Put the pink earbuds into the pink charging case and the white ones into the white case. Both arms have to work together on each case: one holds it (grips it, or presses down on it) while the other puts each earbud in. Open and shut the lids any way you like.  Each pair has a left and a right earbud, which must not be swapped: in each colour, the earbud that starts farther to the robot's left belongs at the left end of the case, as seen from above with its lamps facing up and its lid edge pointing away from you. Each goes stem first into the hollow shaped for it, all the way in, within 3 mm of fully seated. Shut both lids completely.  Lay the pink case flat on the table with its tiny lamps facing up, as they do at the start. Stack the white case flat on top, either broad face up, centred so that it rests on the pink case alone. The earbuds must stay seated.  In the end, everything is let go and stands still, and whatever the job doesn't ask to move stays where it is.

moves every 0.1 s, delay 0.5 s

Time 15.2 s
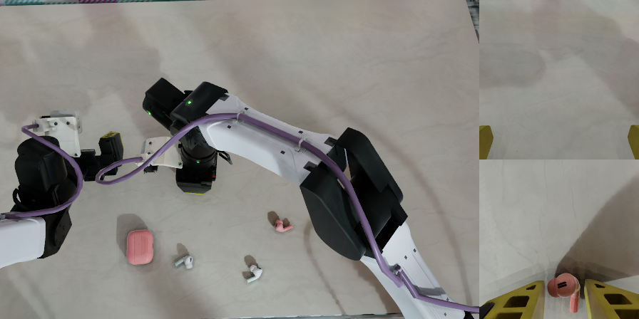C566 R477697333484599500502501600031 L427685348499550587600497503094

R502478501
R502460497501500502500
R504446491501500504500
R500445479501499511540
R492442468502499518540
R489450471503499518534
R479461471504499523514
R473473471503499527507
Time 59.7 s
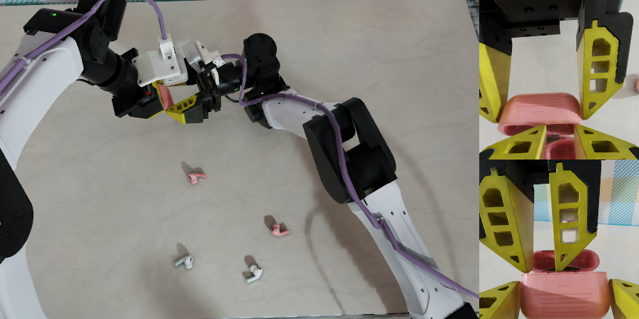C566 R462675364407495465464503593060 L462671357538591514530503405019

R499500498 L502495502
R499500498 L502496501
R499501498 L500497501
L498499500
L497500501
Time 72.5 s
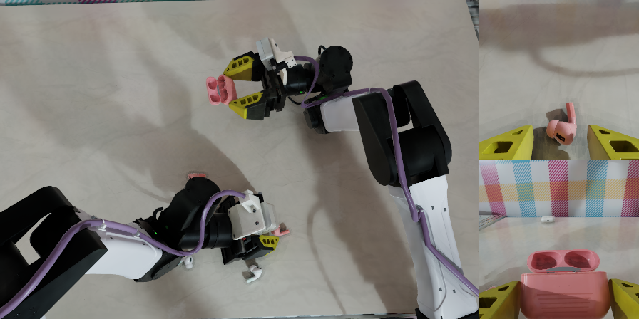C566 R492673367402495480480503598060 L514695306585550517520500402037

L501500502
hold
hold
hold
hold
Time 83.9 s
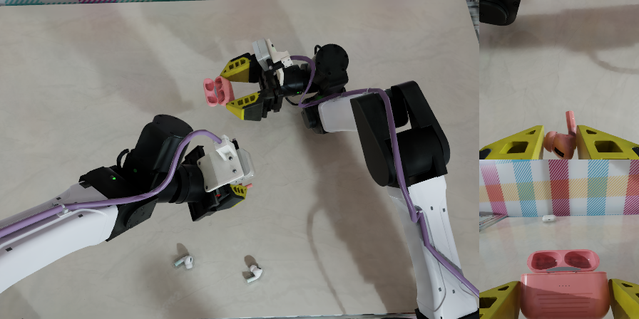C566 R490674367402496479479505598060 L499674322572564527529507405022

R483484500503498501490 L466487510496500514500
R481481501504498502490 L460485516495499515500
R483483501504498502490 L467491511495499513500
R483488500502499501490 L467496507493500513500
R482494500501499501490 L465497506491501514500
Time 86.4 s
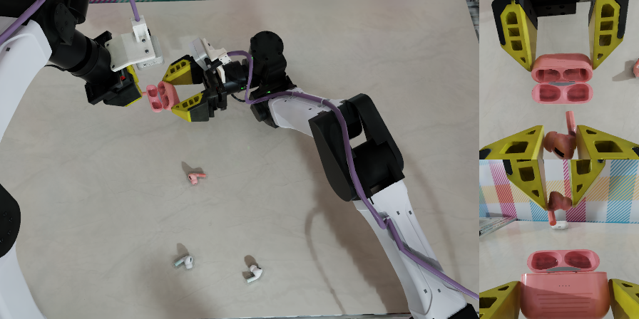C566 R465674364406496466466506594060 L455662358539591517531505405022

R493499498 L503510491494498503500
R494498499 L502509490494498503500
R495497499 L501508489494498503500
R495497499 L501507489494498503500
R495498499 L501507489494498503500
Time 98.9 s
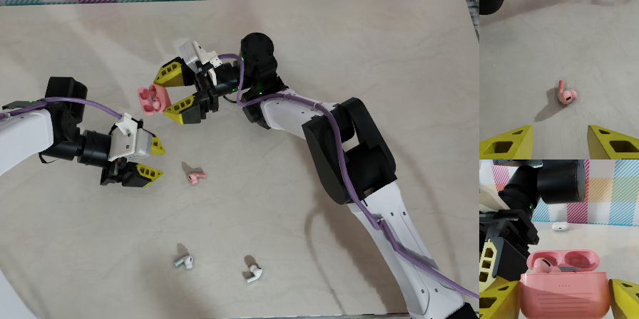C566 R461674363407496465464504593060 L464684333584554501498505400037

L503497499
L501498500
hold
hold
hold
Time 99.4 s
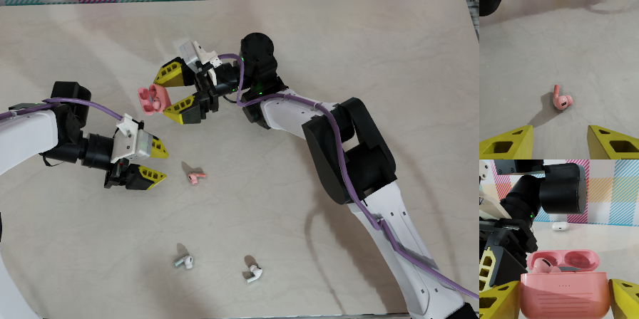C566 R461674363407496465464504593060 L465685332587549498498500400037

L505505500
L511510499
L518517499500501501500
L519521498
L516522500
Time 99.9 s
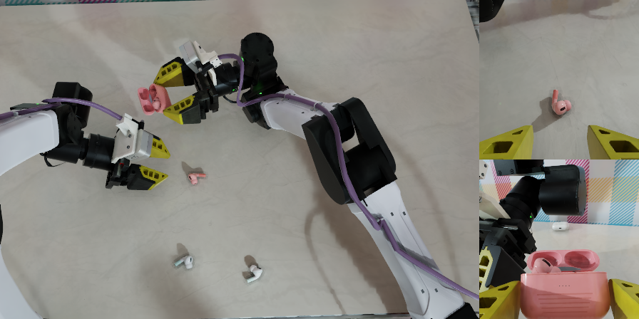C566 R461674363407496465464504593060 L466685332588548498497501400037

L510516502499498501500
L507514504499497502500
L506513504499497502500
L506513502499497502500
L505514501499497502500
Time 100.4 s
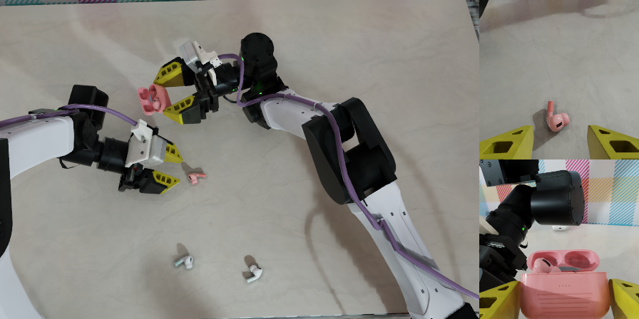C566 R461674363407496465464504593060 L472689330588547495493501400037

L504513502499497502500
L503513502499497502500
L504513502499498502500
L502511501499498502500
L501509502499498503500
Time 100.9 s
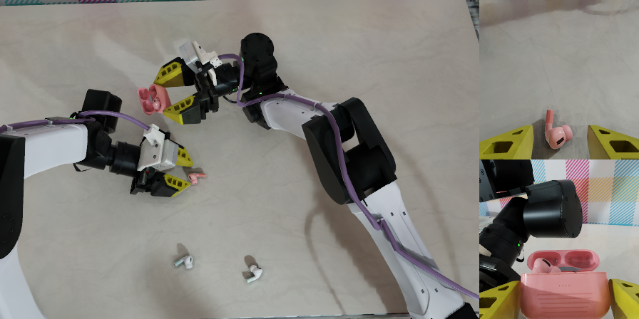C566 R461674363407496465464504593060 L476692331588547495493501400037

L499507502500497503500
L499506502500497503500
L498506501500497503500
L498506501499498503500
L498505502500498502500
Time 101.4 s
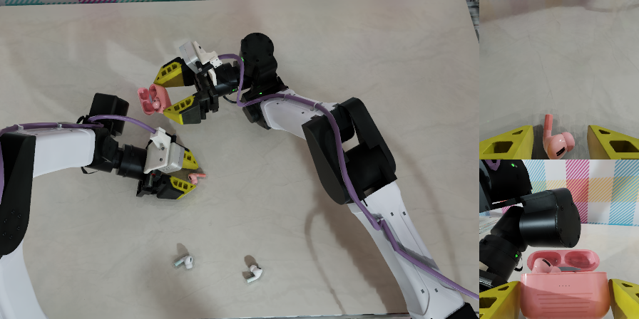C566 R461674363407496465464504593060 L478694331588547494493501400037

L499503502
L499502501
hold
hold
hold
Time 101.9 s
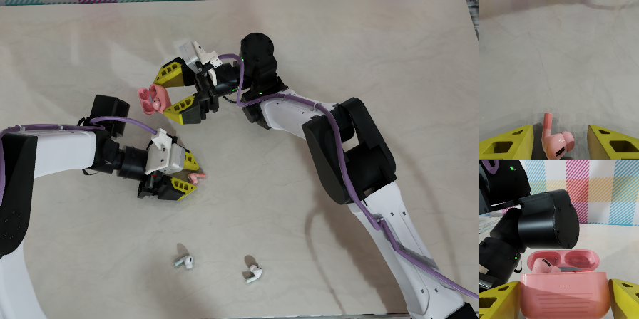C566 R461674363407496465464504593060 L478695331588547495495500400037

hold
hold
hold
L500500500
L500500501
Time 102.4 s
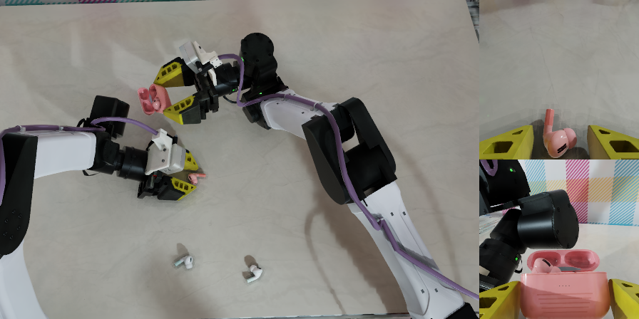C566 R461674363407496465464504593060 L477696331587548496496500400037

L500500501500500500495
L500500501500500500495
L500500501500500500495
L500499501500500500495
L500499501500500500495
L500499501501500500495
L500499502501500500495
L500499501501500500495
L500499501500500500495
L500499501500500500495
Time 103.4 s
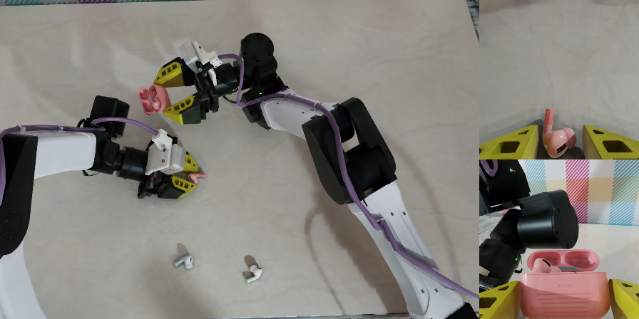C566 R461674363407496465464504593060 L477696331587548496496500400029

L500499501500500500495
L500499501500500500495
L500499501501500500495
L500490501501500500508
L500481501
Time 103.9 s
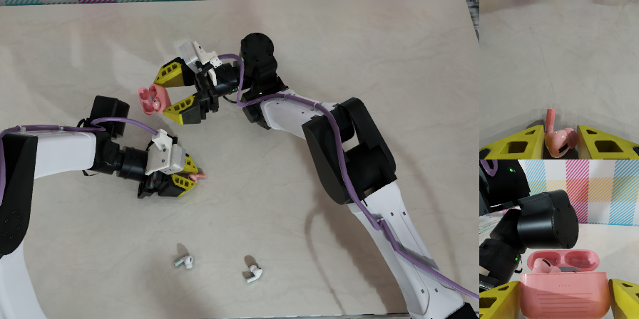C566 R461674363407496465464504593060 L477696331587548496496500400022

L497461499500499501500
L493441498500499502500
L486425497501497506500
L478423493500495509500
L468433494496492514500
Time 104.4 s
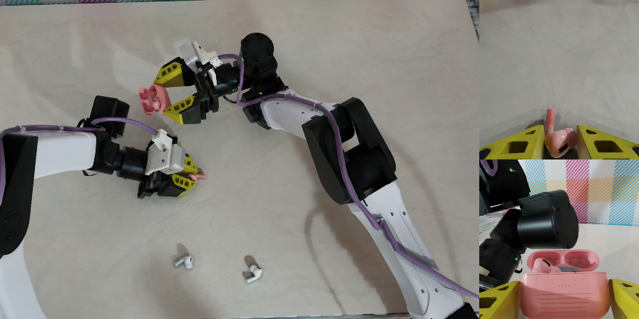C566 R461674363407496465464504593060 L477696331587548496496500400022

L462443496493490518500
L461453504491489521500
L461460507490488523500
L461465511490487524500
L461472514489485524500
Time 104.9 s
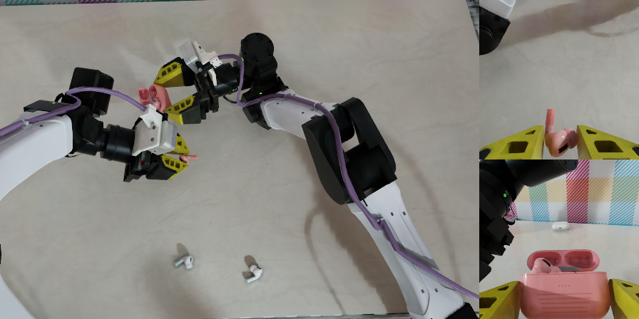C566 R461674363407496465464504593060 L474674332585553500499502400022

L463485518487484524500
L464496521486483523500
L472503512487487518500
L476511515488487516500
L479517520490488516500
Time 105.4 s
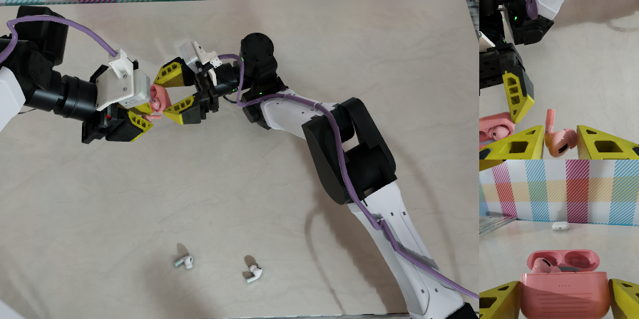C566 R461674363407496465464504593060 L462653340570570511513503401022

L482518525492489514500
L490525524493490512500
L496528519494492510500
L499526515496494508500
L505522512498496506500
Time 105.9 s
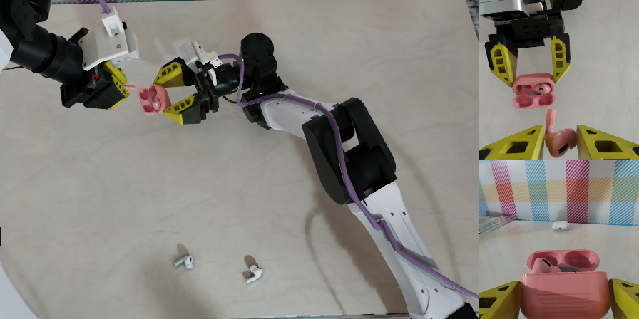C566 R461674363407496465464504593060 L453649350551585514527499404022

L508517511501497504500
L509515510502498502500
L507517508
L505518506
L504515505499498502500
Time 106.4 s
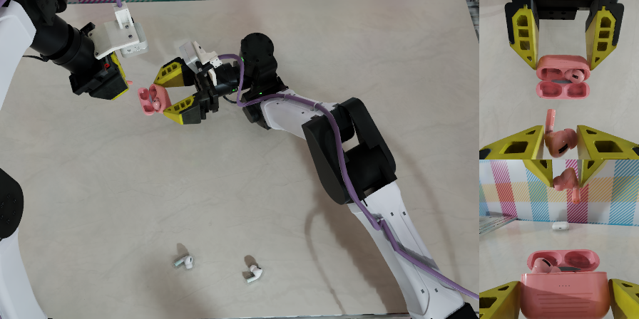C566 R461674363407496465464504593060 L450658358540591510536495407022

L504515504499498502500
L504517503498498502500
L505518503498498502500
L504518503498498502500
L503516502
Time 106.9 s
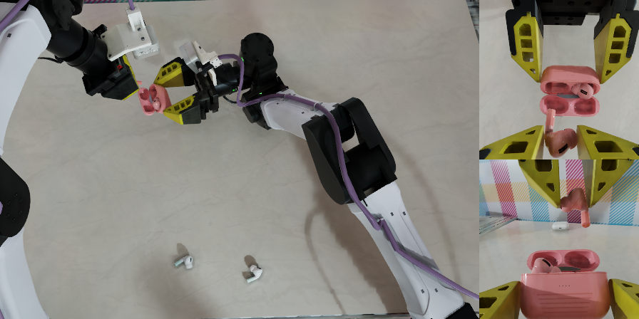C566 R461674363407496465464504593060 L453661360539591512537497407022

L501514501
L500512501
L500511501
L500511501
L500511500
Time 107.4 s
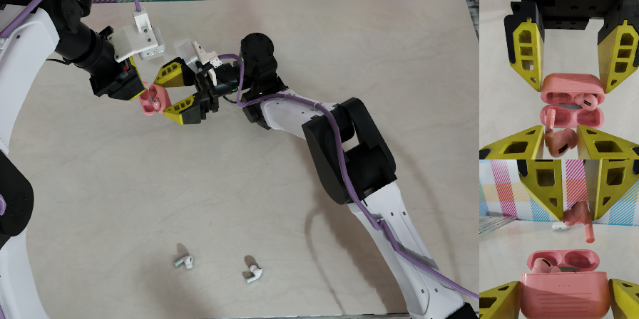C566 R461674363407496465464504593060 L455664361539591513538497407022

L500510500
L499506500
L499502501
hold
hold
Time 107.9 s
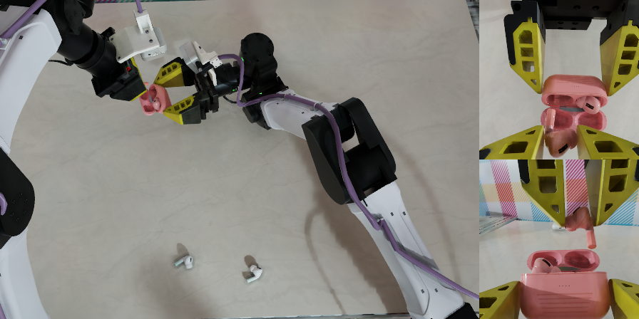C566 R461674363407496465464504593060 L455665362538591513538497408022

hold
L501501500
L502503500
L503505500
L505507501
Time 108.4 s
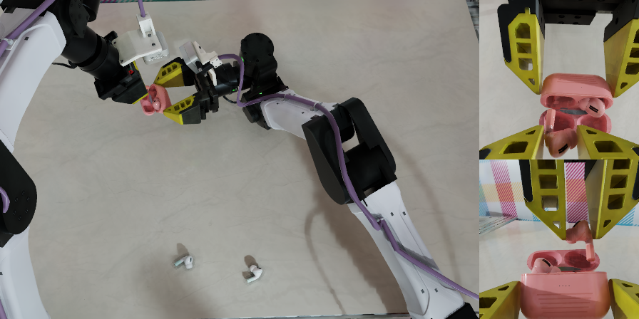C566 R461674363407496465464504593060 L455667362537592512539496408022

L505505501
L504504502
L504504502
L502504501
L502503500
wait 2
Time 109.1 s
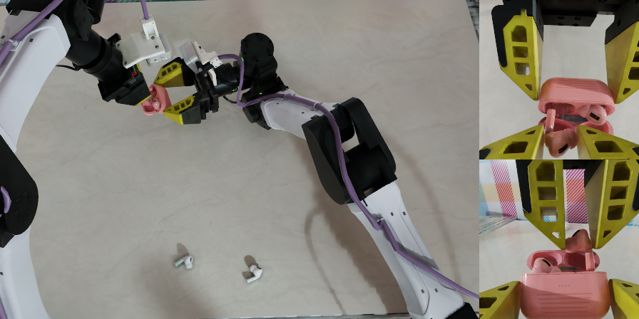C566 R461674363407496465464504593060 L456669362537592512539496408022

hold
L500502501
L499503502
L498504504
L498505506
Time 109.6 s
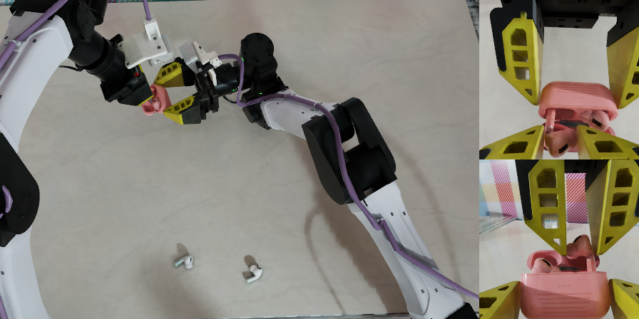C566 R461674363407496465464504593060 L457669362537592512539496408022

L500504506
L501504506
R500497500 L503502505
R500496500 L506500505
R500496500 L507497504
R500496500 L507493504
R500496500 L506491504
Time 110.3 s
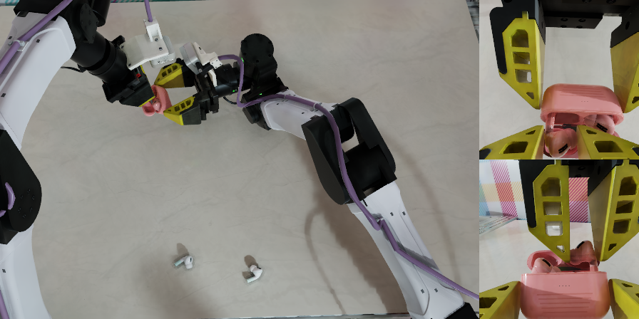C566 R461675363407496465464505593060 L457671363537592511539496408022

R500495501 L506489504
R500496501 L505490503
R500496500 L504490503
R499496500 L503491502
R500496500 L503491502
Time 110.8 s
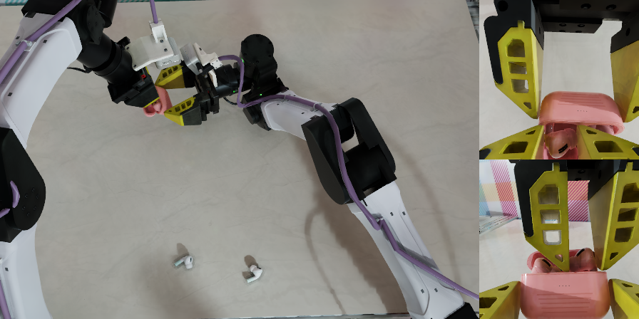C566 R461675363407496465464505593060 L459672363537592511539495408022

R500496500 L503491502
R500496500 L503491502
R500496500 L502492503
R500497500 L502493502
R499498501 L502493502
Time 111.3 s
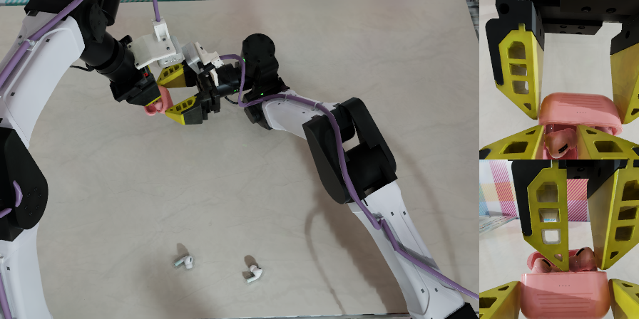C566 R462675363406496465465505593060 L459672364536592511539496408022

R500498501 L502494502
L502494502
L502495502
L501496501
L501496501
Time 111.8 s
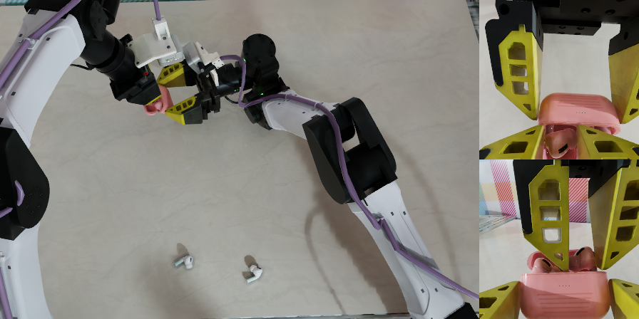C566 R462675363406496465465503594060 L460671364536593511539495408022

L501497501
L501497501
L501497501
L501497501
L501497501
L501497501
L501497501
L501497501
L501497501
L501497501
L501497501
L500499500
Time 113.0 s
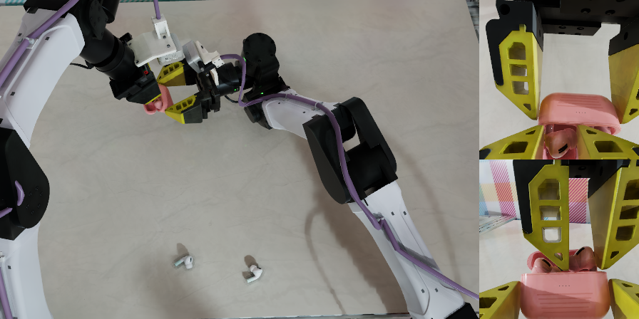C566 R462674364406496465465503594060 L460671364536593511539495408022

L500500500
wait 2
L499500500500501499514
L499500500500501499507
L498501499
L496503497
L495503496499500503500
L495503496499500503500
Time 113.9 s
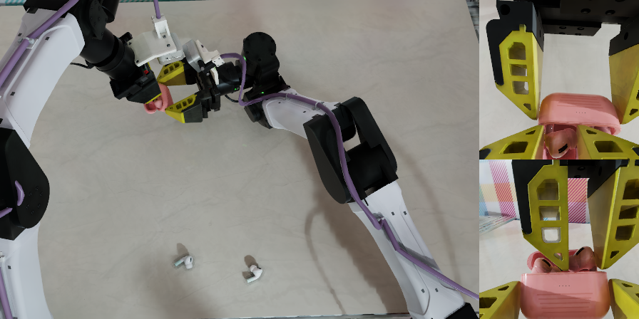C566 R462675364406496465465505594060 L460670364537592512539496408027

L496503496499500503500
L495503497
L495503496499499503500
L492497496
L489491495
L483479493
L476469491498499501500
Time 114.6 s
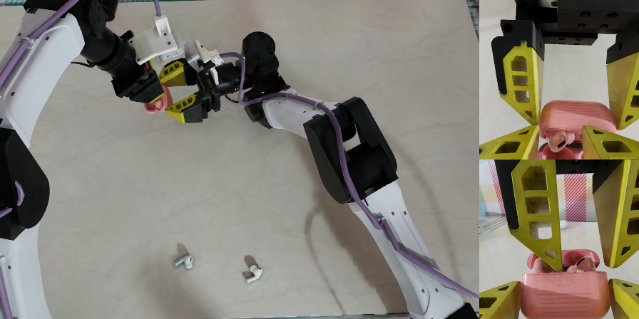C566 R462675364406496465465506594060 L461670365539591512538496408029

L476467493
L480471494
L489484492
L495494493497501501500
L497498495497500501500
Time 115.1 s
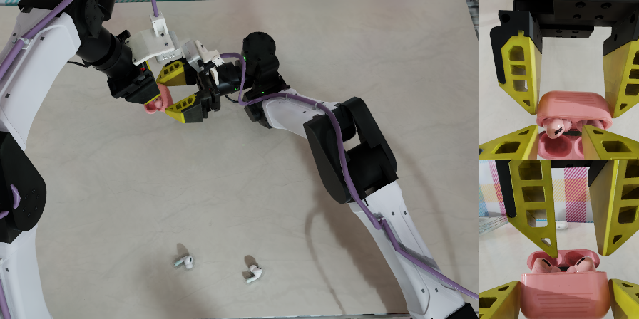C566 R462675364406496465465505594060 L459668363538592512538497407029

L498498498
L498498499
L498498500
hold
L498502500
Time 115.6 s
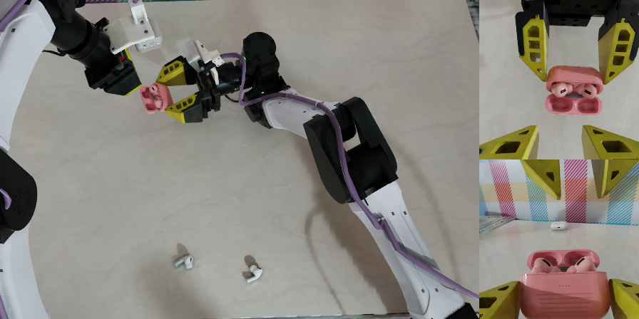C566 R462674364406496465465504594060 L454660362537592513538497408029

L498504500
L499505501
L499504501
L499504502
L499505502
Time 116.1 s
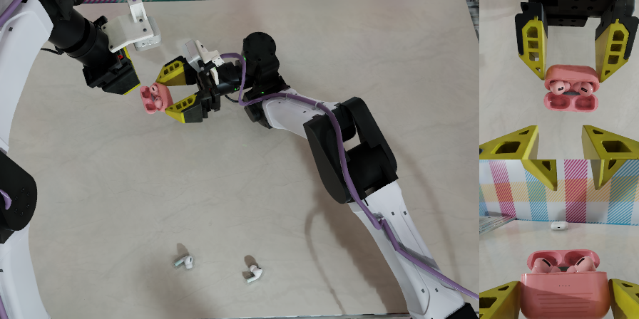C566 R462674364406496465465504594060 L453658362537592513538497408029

L500505501
L500505501
L501505501
L501505501
L501504500
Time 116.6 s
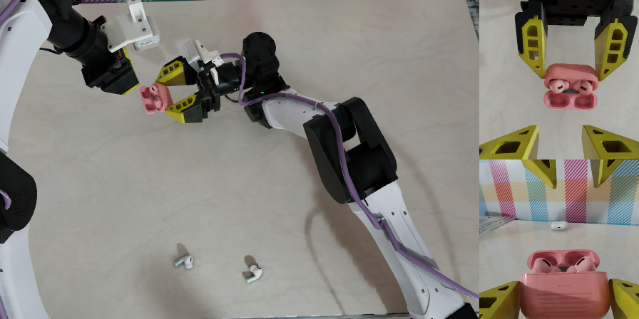C566 R462674364406496465465504594060 L453658361536592513539497408029

hold
hold
hold
R502501502500503499490 L498501499499497500540
R504502504500506498490 L495502498498494501540
R510504510500514496490 L489504495495487504539
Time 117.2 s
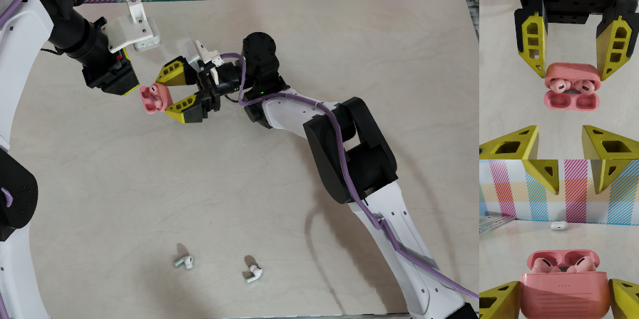C566 R462674364406496465465504594060 L453659362536592512539496408029

R514501517501521495490 L483507493493480505520
R518499524503527494490 L479506491492476507510
R520499528504530493490 L476503491493473507500
R523504532503531491490 L476496492496472507500
R526508533502532491490 L476493491497471508500
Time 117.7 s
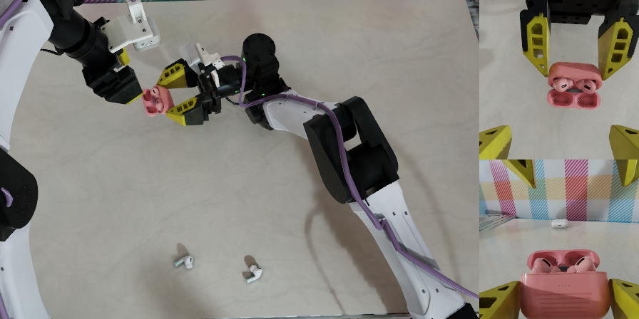C566 R462676363406497466466505594060 L453659361536593511541496409072

R527509532501532490490 L476490492499471508500
R527508531500532490490 L476489493500471508500
R527505531500532490490 L475491492500470508500
R528503530501532491490 L474492492500470509500
R529504529500531491490 L474493492501470509500
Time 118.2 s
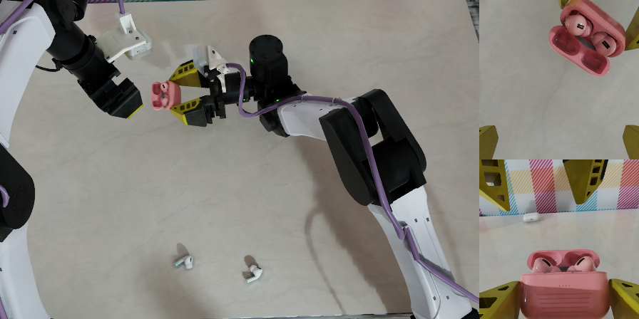C566 R467676367400505493493506600060 L446666358525597505564487424087

R529504528500531491490 L475493492502470510500
R530504527499531491490 L475493492502470510500
R531503526498531491490 L474492493503470510500
R529502523497531492490 L473493493504470510500
R527502521496530493490 L472493491504469510500
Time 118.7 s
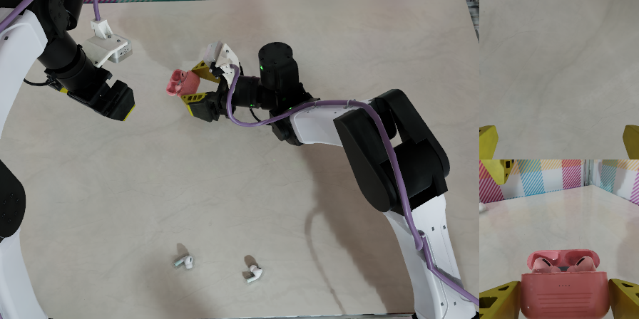C566 R475680376406518530532506595060 L438669354512599503588491454087

R528503520495530494490 L473493491505470511500
R530503520494531494490 L473492492506470511500
R531503520494532495490 L473493492507470512500
R531500520494532496490 L472493492507470512500
R530495522495532497490 L472493492508470513500
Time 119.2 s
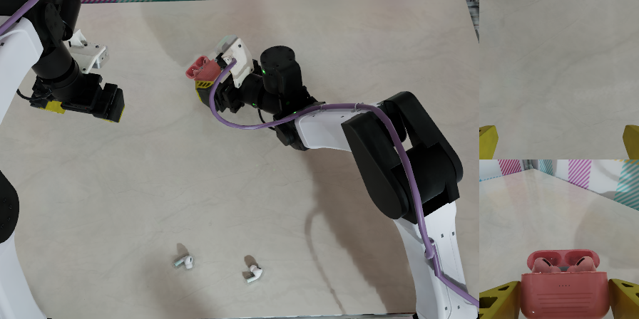C566 R483682384423528557560502580060 L431671351501600500598499482087

R529490524496532497490 L472493492508470513500
R529489525497532498490 L471493491509470513500
R530495523495532498490 L471493492509470513500
R531504519493531498490 L470492491510470514500
R531514516491530497490 L471492491511471515500
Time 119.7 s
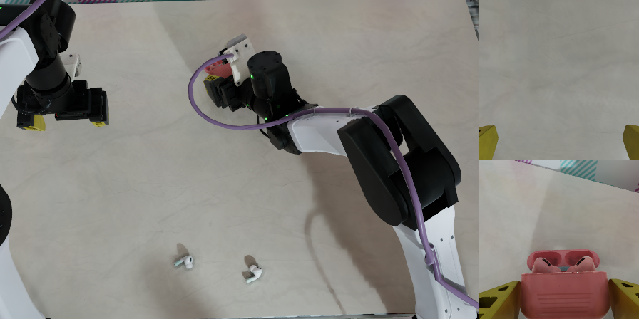C566 R491688388449541576583501555060 L423674347489599497598512516087

R527531508489525496490 L471493490511472515500
R523547500486519495490 L470493490511472515500
R518555491482513495490 L469492491512472516500
R513552486481508495490 L469492491513472516500
R510541485482506496490 L470493490513472517500
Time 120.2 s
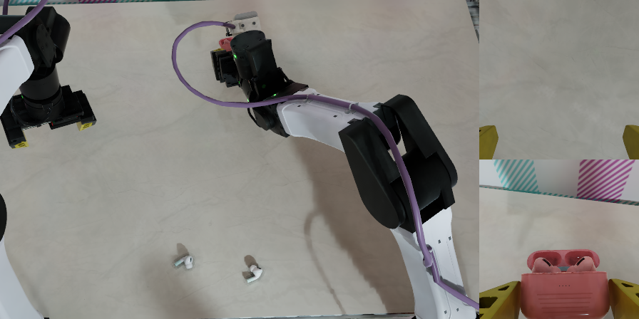C566 R498680397477544587597502524060 L415677344477597494585523548087

R507534485482504497490 L470492490514473517500
R505530488485503497490 L470492490515473518500
R504530489487502498490 L469492489515473518500
R504530491490502497490 L469491489516474519500
R503528493492501497490 L469491490516474519500
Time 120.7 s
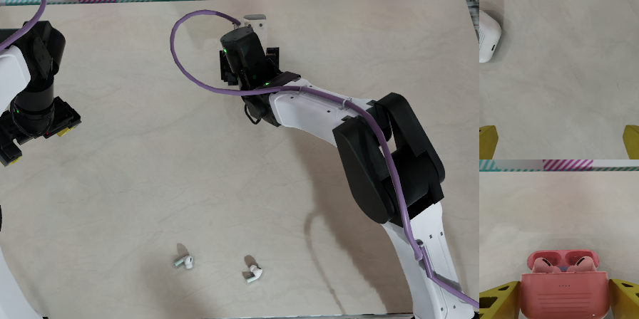C566 R503688396493557582600501508060 L407681340465593489561531573087

R502524496494501498490 L469491489517475519500
R501521498495501498490 L469491490517476520500
R501519499496501499490 L469493488517477520500
R501519499497501498490 L471491490516478520500
R502519498497500498490 L476490492514483517500
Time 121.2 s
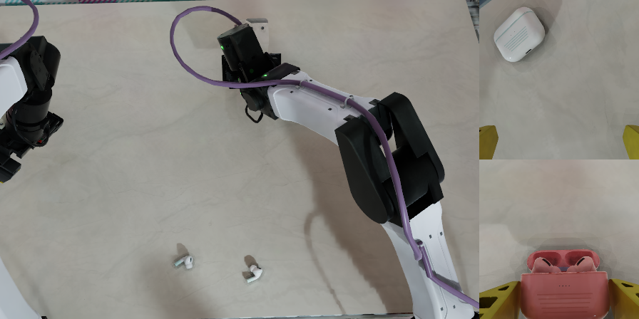C566 R505691393496566575600500505060 L398684336454587485530531590087

R502515498497500498490 L479490493512486515500
R502511498 L481492492510488514500
R503509498 L482493491509489513500
R503506498 L483493491508490513500
R502503498 L485493491506492511500
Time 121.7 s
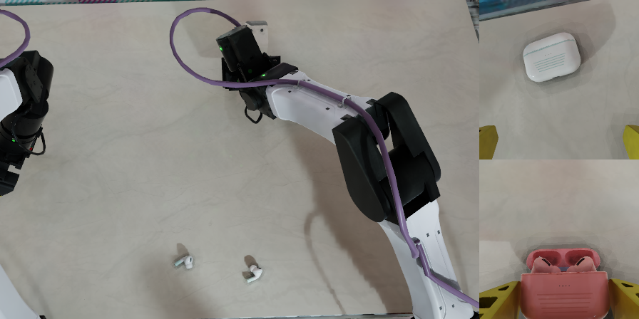C566 R504693393497568573600500505060 L390686333443580483499520598087

R502503498 L485493492506492511500
R502503498 L485494491506492511500
R502503498 L486495491505494510500
R502503498 L489495491503496509500
R502503498 L491494493501497508500
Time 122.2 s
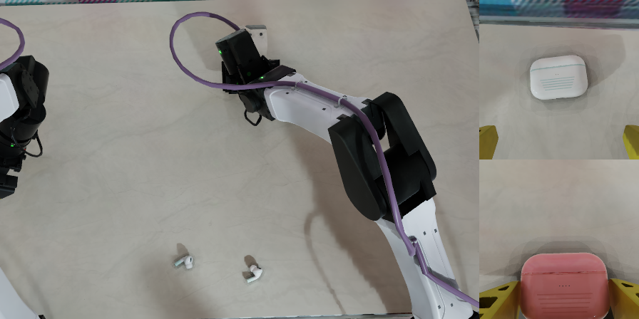C566 R504696393497569572600499504060 L385686332437576482484510598087

R502503498 L492492494501498507500
R502503498 L493492494500499506500
R502503498 L493493494500499506500
R502503498 L494494494500499505500
R502503498 L496494496500500503500
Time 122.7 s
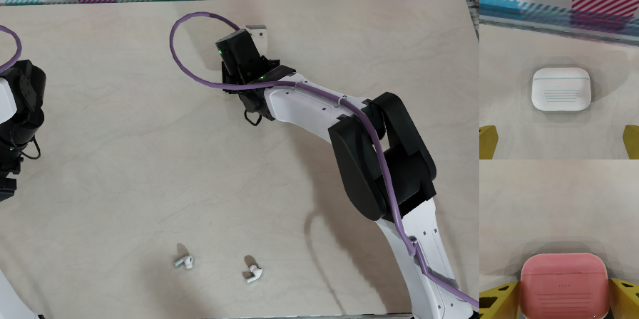C566 R504696393497569572600499504060 L383686331435574481476504597087

R502503498 L498494498
R502503498 L499495500
R502502498 L500495500
R501503498 L500496501
R501503498 L501498501
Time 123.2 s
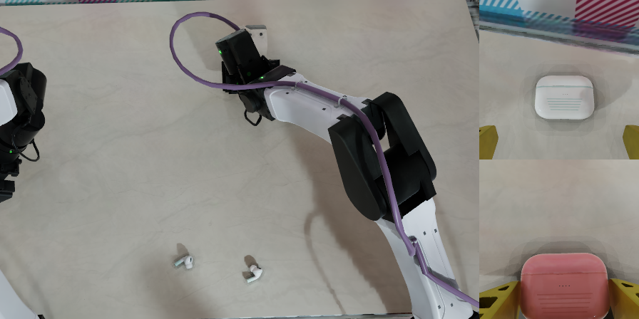C566 R504696393497569572600499504060 L381686329432570480475503597087

R501502498
R502502499
R501503498
R501502498
R500502498
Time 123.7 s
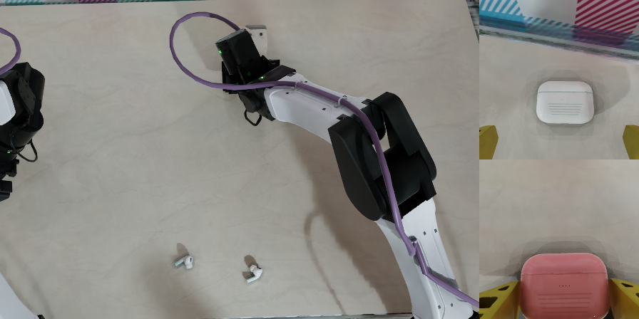C566 R504696393497569572600499504060 L381684329431570481475502597087

R501502498499500500525
R501502499499500500525
R500500500500500500516
R498498502
R497498502
R497498501
R498498502
R498498502
